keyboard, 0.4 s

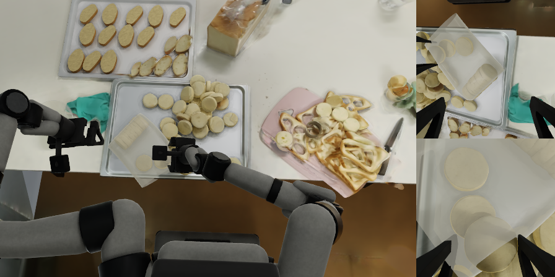R -104 1169 363, -56 80 21, 2 -24 97, 60. L -321 1002 348, 32 95 -1, -95 32 3, 89. Camera 1204, 1 94 34, 100 -1 0

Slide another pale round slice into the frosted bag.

R> a1 x12
